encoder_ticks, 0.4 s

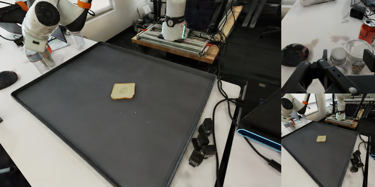R joints -22 44 -2 -84 -84 127 -58, 675 -462 193, 8 -90 -42, -100 -8 0, 66. Camera 878 372 463, -54 -43 -73, -57 82 -6
1802,2554,2028,1092,1093,3498,1384,66

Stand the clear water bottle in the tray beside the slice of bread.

1794,2590,2028,1140,1092,3512,1366,25
